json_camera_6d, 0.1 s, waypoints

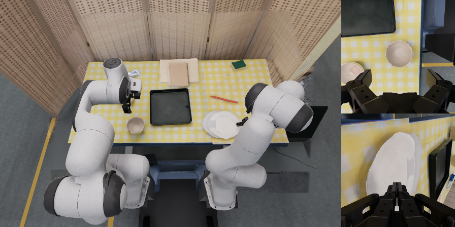R 435 68 1264, -73 13 67, -63 -49 -60, 1. L -212 -47 1061, 4 45 89, -2 89 -45, 85. Camera 1233, -2 -46 -89
{"right": {"position": [0.435, 0.068, 1.264], "rotation": [-0.249, 0.861, -0.444, -0.635, -0.491, -0.596], "gripper": 0.001}, "left": {"position": [-0.212, -0.047, 1.061], "rotation": [0.999, 0.004, -0.042, -0.022, 0.892, -0.451], "gripper": 0.085}}

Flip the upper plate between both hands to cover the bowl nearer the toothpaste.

{"right": {"position": [0.438, 0.071, 1.269], "rotation": [-0.245, 0.863, -0.442, -0.642, -0.486, -0.593], "gripper": 0.000}, "left": {"position": [-0.212, -0.047, 1.061], "rotation": [0.999, 0.004, -0.042, -0.022, 0.892, -0.451], "gripper": 0.085}}
